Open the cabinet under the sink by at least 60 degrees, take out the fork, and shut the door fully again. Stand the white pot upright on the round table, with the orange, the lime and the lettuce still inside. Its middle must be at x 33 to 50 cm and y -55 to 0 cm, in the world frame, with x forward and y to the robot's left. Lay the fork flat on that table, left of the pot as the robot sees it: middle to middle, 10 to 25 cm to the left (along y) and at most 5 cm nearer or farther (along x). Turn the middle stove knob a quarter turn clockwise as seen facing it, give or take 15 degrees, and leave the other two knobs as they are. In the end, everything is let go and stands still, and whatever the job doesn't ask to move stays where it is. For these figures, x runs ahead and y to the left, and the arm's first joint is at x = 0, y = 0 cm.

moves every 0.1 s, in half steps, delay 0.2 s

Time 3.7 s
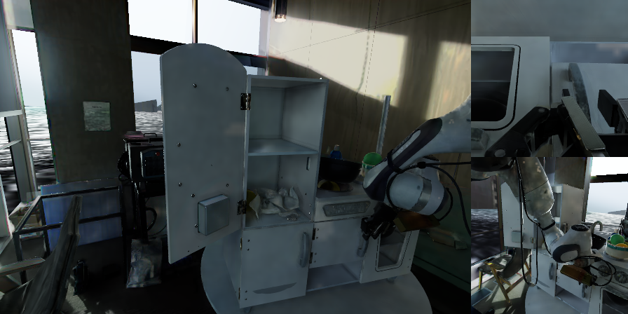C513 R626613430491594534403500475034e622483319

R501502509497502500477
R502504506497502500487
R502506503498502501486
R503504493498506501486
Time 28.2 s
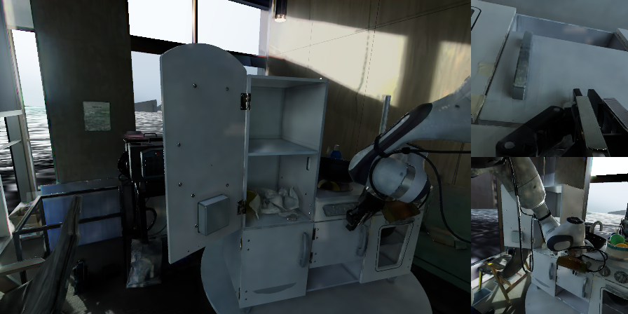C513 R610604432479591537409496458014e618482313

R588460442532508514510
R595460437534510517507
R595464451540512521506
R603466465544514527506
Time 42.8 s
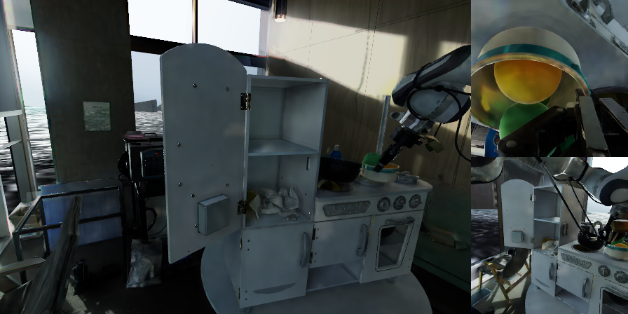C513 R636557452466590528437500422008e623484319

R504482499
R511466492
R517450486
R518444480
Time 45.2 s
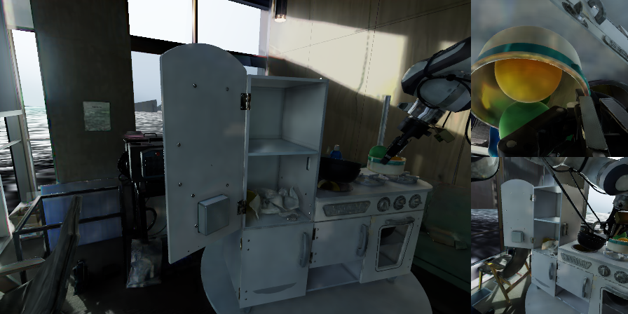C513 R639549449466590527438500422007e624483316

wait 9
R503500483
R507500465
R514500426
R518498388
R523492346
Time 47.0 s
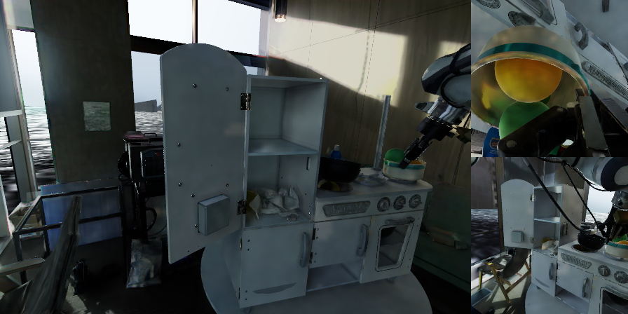C513 R646548431468591525438500422007e628480301

R491596361506500505492
R482638407505498504492
R480670441
R482688468
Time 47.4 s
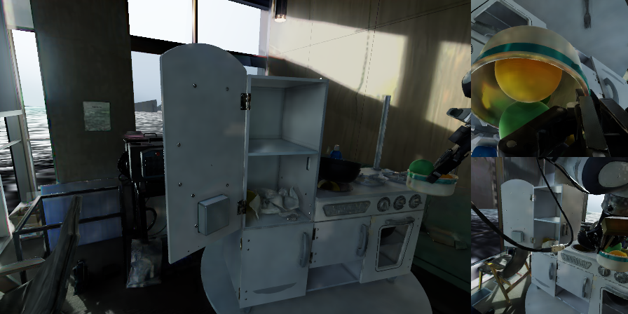C513 R650555409466590526436499423007e631480281

R484696482
R485694493
R486694500
R488694504
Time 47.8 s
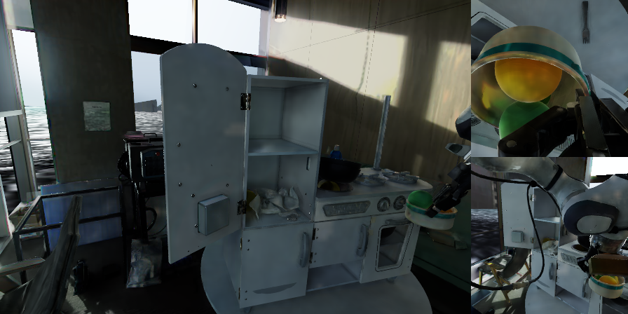C513 R649584404467590527437500422007e631480284

R491696504
R496696505
R502698506
R507700510497498492492
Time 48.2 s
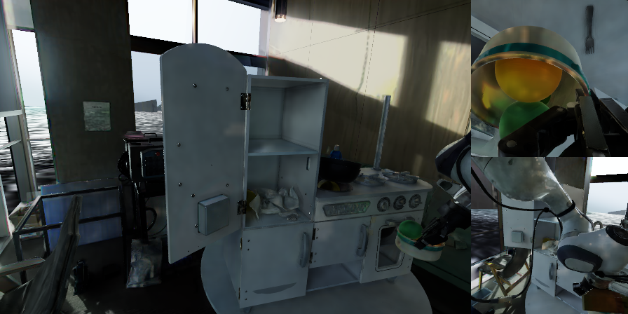C513 R647607404463589528437499422007e630480300

R512700516499498491492
R512700521499498491492e460606698
R509700523498498494492e478622683
R511688522
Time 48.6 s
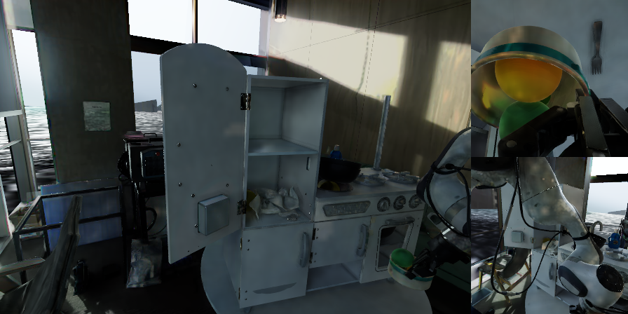C513 R645634405464589528437499423007e622488327

R512672521
R511638519
R508606519
R507574517
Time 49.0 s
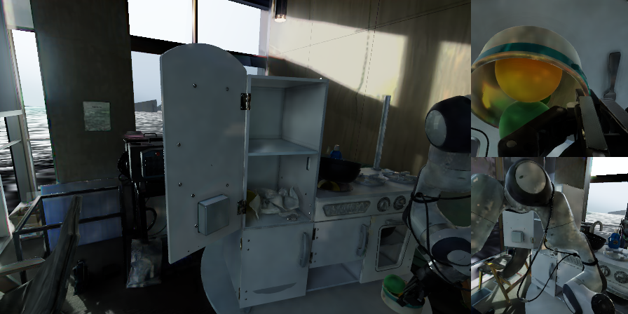C513 R645661406466590526437498422007e620504350

R506550515
R505532514506500501492
R504524509506500501492
R502512506
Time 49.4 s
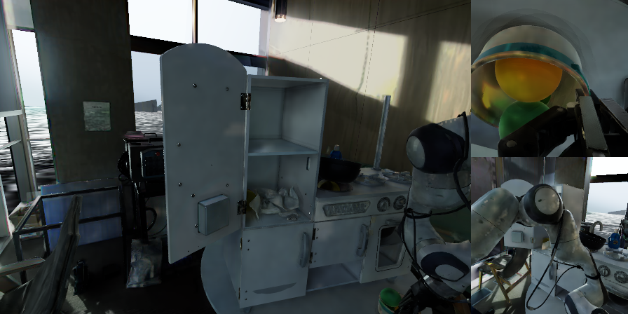C513 R646675408466591525438498422007e620515358

R503510500
R502510499
R502512496
R502510496503500500517
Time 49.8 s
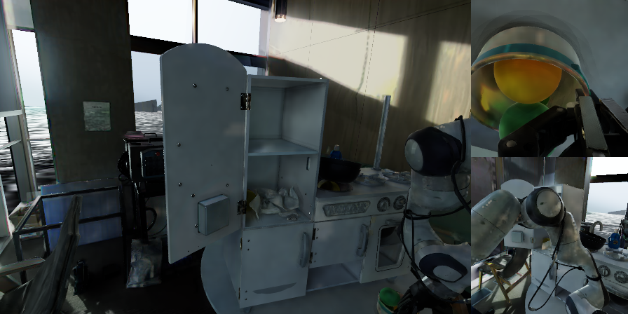C513 R646676409466590526438499422008e620517359

R502510496503500500517
R502510496503500500517
R502508496503500500508
R507488493
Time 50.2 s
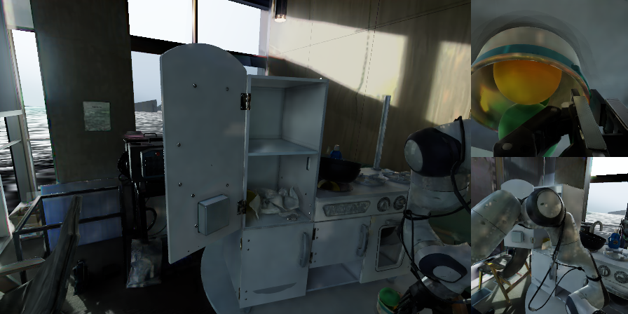C513 R646676409466590526438499422021e620517360

R511470492
R520438486
R526412479
R528390467
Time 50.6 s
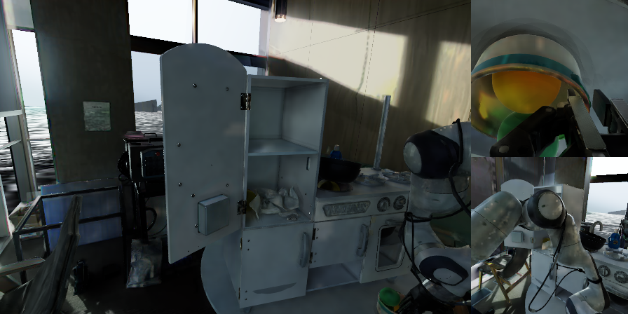C513 R647677408467590526438500422025e621517360

R524380461
R512392462
R502408464499502506500
R489436468497502507500
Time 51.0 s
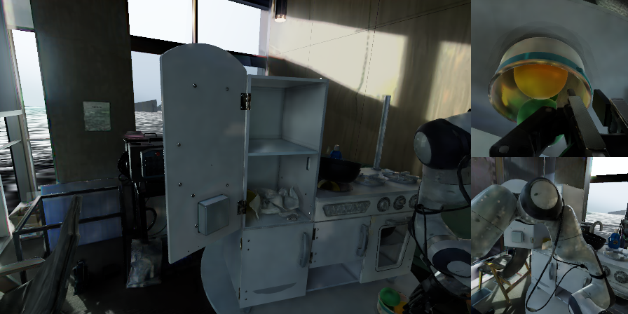C513 R655666407468591528438502421025e622510355

R485458472496502505500
R483472476496500505500
R485478479495500503500
R486480480
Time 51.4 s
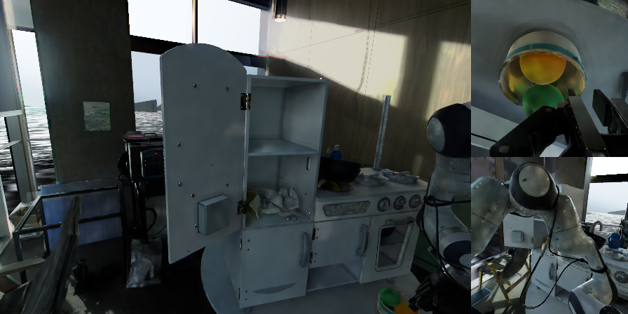C513 R655660405467590529438502422025e623505350

R487478482
R488478487
R491482491
R495488496
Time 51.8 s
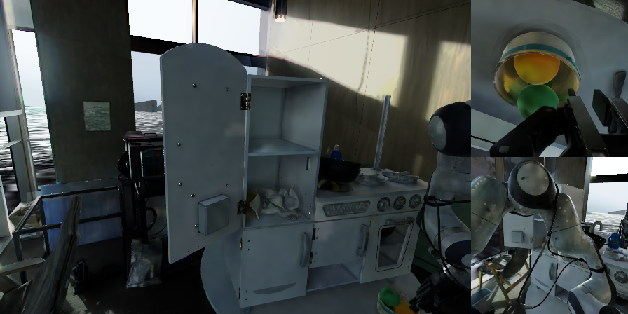C513 R654660404466590527438501422025e623504350

R499496498
hold
R503504500
R503506500
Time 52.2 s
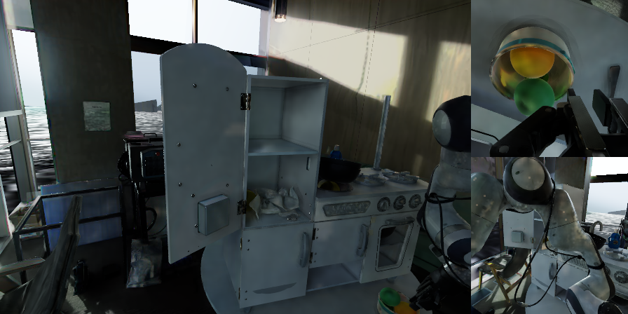C513 R653657403466590527438500422025e623502348

R501506502
R501506502
R501506502
R501506502
R501506502
R501506502
R504506502
R502504503
R502504503
R503502505
R503500505
R502500503
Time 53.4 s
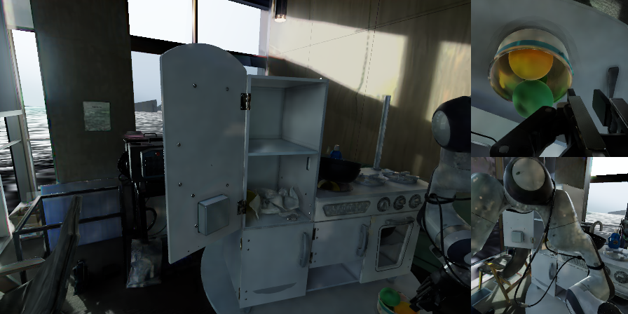C513 R653658402466590527438500422025e623502348

hold
hold
hold
hold
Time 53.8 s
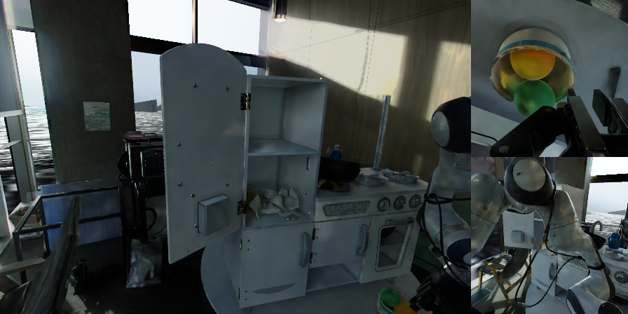C513 R654658403466590527438500422025e623502348

hold
hold
hold
hold
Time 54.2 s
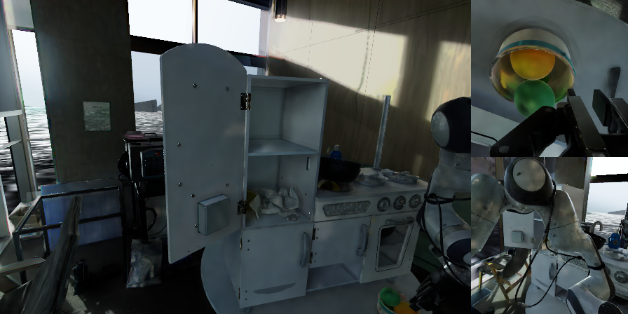C513 R654658403466590527438500422025e623502348

hold
hold
hold
hold
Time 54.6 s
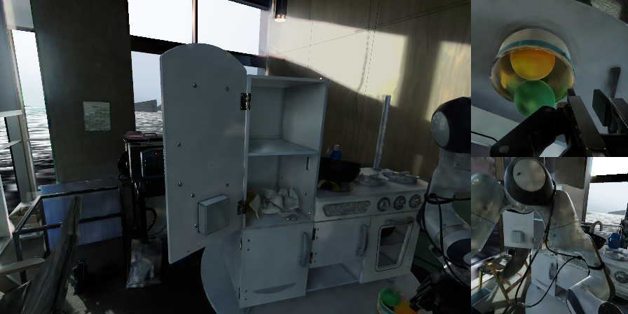C513 R654658403466590527438500422025e623502348

hold
hold
hold
hold
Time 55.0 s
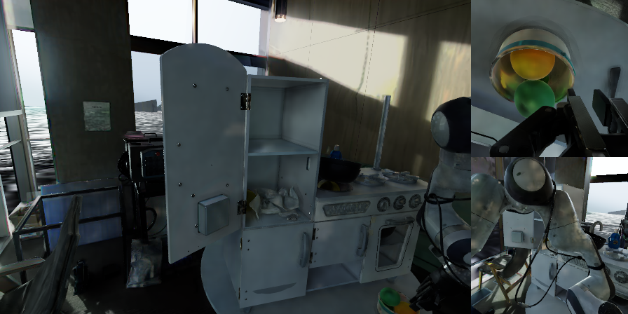C513 R654658403466590527438500422025e623502348

done
